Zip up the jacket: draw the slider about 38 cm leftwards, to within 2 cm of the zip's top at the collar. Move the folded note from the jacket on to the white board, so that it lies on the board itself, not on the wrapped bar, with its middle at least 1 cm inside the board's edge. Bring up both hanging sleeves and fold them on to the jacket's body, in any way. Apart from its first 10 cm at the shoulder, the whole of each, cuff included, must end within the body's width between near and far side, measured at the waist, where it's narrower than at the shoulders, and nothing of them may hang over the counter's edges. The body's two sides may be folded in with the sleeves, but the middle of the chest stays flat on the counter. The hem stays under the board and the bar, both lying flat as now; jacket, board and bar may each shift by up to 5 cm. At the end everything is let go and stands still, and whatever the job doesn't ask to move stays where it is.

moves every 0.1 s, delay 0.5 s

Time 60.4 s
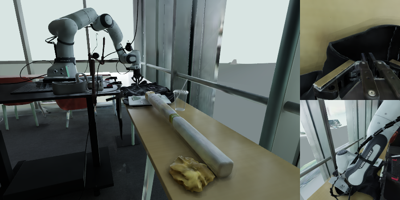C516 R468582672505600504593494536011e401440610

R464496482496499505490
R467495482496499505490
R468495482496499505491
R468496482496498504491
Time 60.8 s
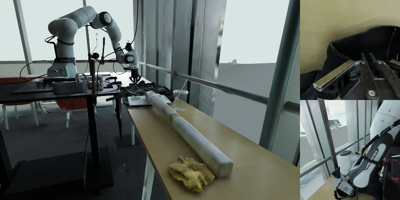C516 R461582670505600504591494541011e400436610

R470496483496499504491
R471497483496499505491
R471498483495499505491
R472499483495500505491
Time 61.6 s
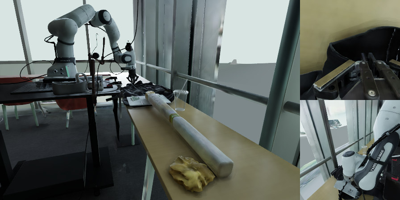C516 R457582669504600504590494543010e398433610

R474502483495500505491
R474502483495500505491
R474502483495500505491
R474502483495500505491
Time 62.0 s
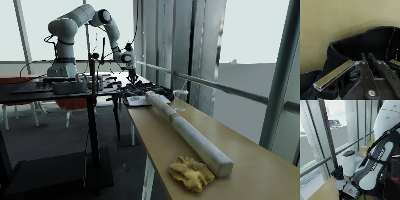C516 R457581669504600504590494544010e398432610

R474502483495500505491
R474502483495500505491
R474502483495500505491
R474502483495500505491
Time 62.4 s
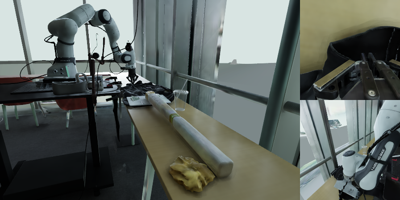C516 R457581669504600504590494544010e398432610

R474502483495500505491
R474502483495500505491
R500500500500500500491
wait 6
R499501499500500500526
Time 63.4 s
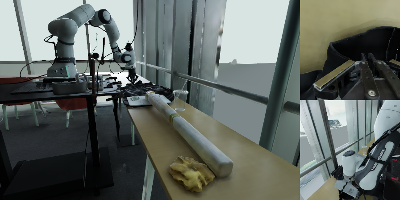C516 R457581669505600504590494544010e398432610

R499501499500500500526
R499501499500500500525
R499501499500501500515
R500500498500501500506
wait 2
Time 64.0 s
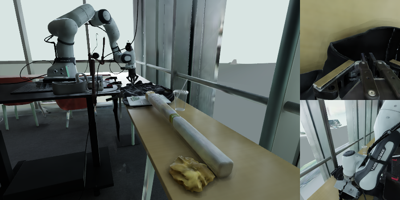C516 R457581669505600505589494544021e398432610

hold
hold
hold
hold
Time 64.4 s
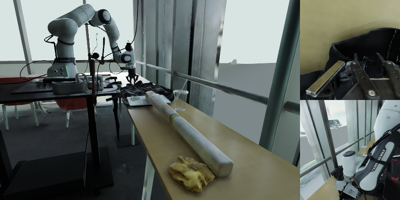C516 R456581669504600505589494544036e398432610

hold
hold
hold
hold
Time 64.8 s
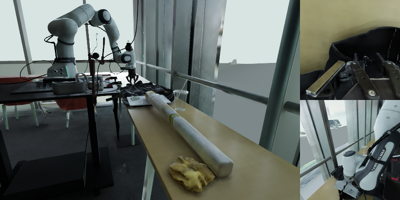C516 R457581669505600504590494544036e397431609

hold
R500482500
R500464500
R505453498499497500500
R509448495498493500500
R514457490496486500506
R518469487495479499506
R523481484494475498509
R526489483494473498500
R530492484494473498508
R533491487494472497500
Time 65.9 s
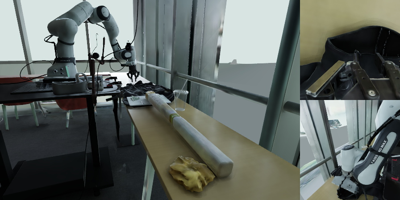C516 R461569671507600506587491549038e396426608

R534490491495472497508
R534490493495472498500
R534491493495472498507
R536492493495472498500
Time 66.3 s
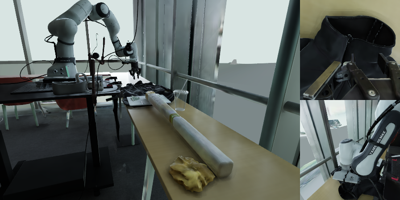C516 R468564666510599504571490569047e397422605

R537493493495472497507
R537495493495472497505
R537496494494472497508
R538497494495472497500
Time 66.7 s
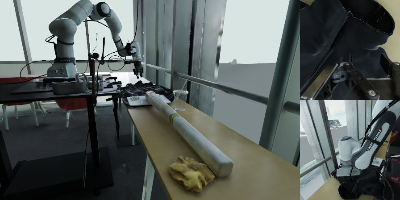C516 R478561663514599503546491588058e402422601

R539498494495472496507
R540498494495472496500
R530500496496481497500
R529500497496482498505
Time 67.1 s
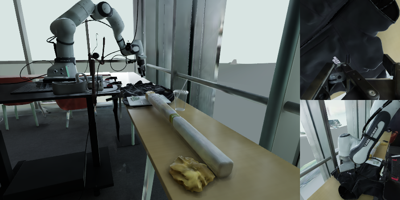C516 R487558660517599504522493597065e405423598

R526500498497483498505
R526500498497483498500
R522501498497488498500
R521501498497490498500
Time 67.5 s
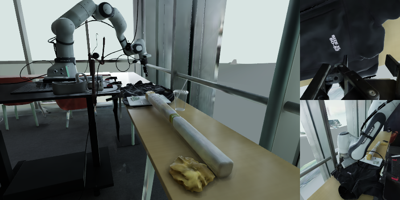C516 R496556658520598505496496600072e409424595

R519501499497490499500
R518501499498490499500
R518501497498491499500
R519501496498492499500
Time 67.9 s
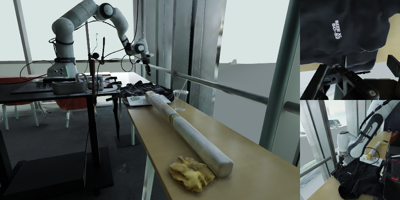C516 R501555657521598506481498598077e412426593

R519501496497492499500
R517501497498493499500
R514502498498495499500
R511503499498497500500
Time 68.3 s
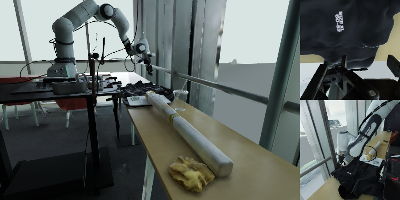C516 R504554657522597507472500596077e413427592

R509503499
R508503499
R508503498
R508502498
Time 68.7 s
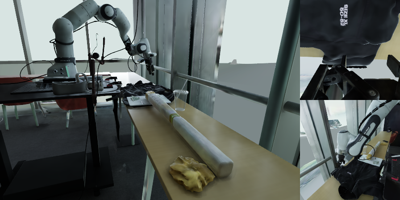C516 R507554656523597508465501594077e415428590

R506502499
R503501500
hold
R499500502
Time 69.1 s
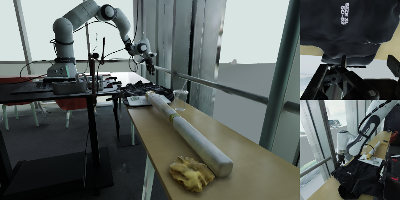C516 R507554656523597507463502593077e415429590

R498499501
hold
hold
hold
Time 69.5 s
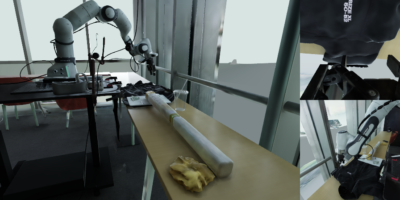C516 R509555655522597507463502593077e417430589

hold
hold
hold
hold
R508510505502500494506
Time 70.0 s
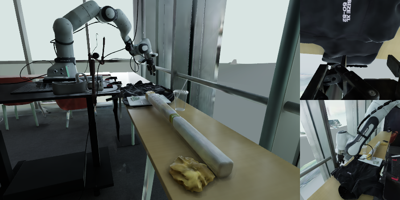C516 R509555656522597507464502593077e417430589

R517521510505500488506
R520525512506500487500
R523534515507499485500
R525534517507499484500
R528531518507499484500
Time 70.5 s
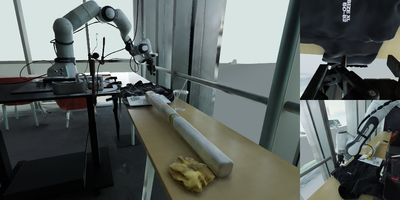C516 R509555656523597507464502593078e417432590

R522522515506499488500
R521518515505499489500
R520513514505499490500
R520511512504499490500
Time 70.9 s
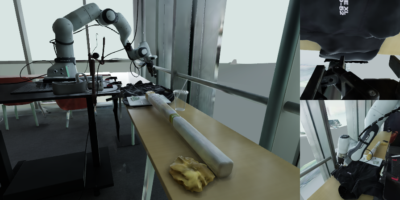C516 R514562659535593512465501594083e417437593

R517511512504498491500
R515511511504498492500
R514510510504499493500
R513509509503499493500
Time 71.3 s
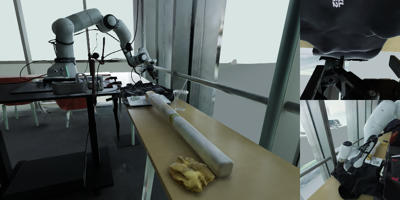C516 R518569661544588516465501594083e416447597

R512508508503499493500
R511508509503499494500
R509506508503499495500
R507504507503499496500
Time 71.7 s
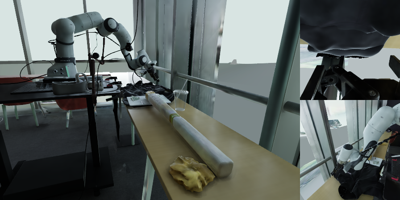C516 R521572663549585518465501594083e416453599

R506502505503499497500
R505501504503499498500
R505500504502499498500
R504500503502499498500
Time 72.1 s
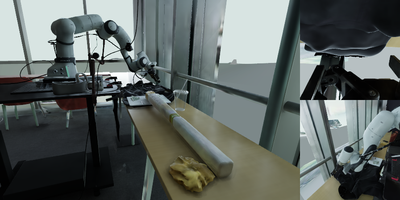C516 R523574665552583518465501594083e415457600

R504501502
R502502501
R501502501
hold
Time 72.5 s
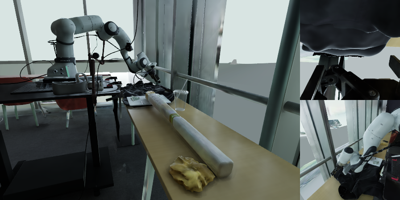C516 R524574665553582519464501593083e415459600

hold
hold
hold
hold
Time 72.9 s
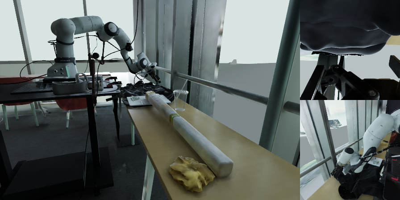C516 R525574666554581521464500593083e415460600

hold
hold
R503505500
R507510502
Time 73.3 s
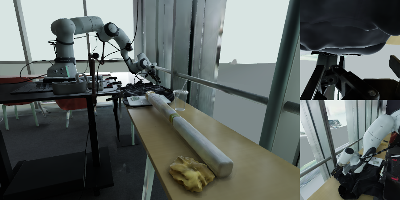C516 R525574666555581521464500593083e415461600

R510515504500500500505
R514520505500500501505
R515522505500501501505
R516522505
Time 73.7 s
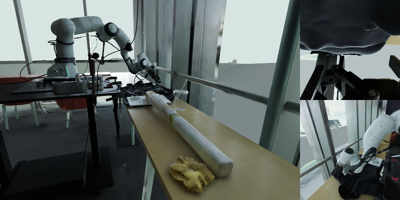C516 R525574666555581521464500593083e415462600

R514516504
R512514504
R511513503
R510512502
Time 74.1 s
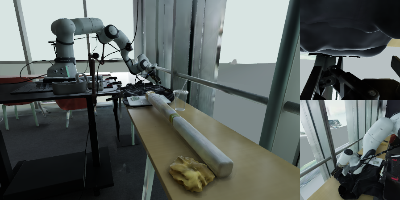C516 R527578667554581521463501593088e415467599

R509512501
R508510500
R508510499
R508510499
